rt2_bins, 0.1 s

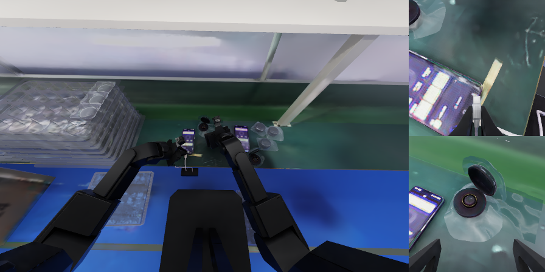R 520 -18 75, 73 33 -60, 42 -91 0, 71. L 422 117 42, 29 -64 -71, -91 -42 0, 8. Base. Camera 218 26 569, 49 0 -87, 1 -100 1

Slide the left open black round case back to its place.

0 132 132 125 129 128 124 71 128 128 128 128 128 128 255 128 128 128
